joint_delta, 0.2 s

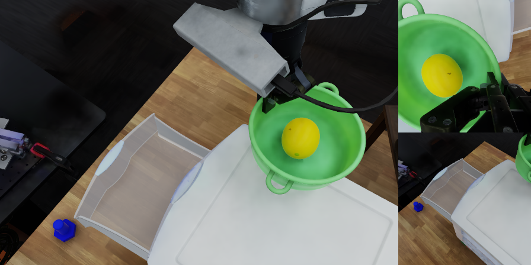R joints 22 16 11 -90 -9 110 -43, 579 333 399, 13 -5 -99, -97 20 -14, 8. Camera 686 27 873, -29 38 -88, 80 60 0

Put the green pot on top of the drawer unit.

R466465498447534527419492
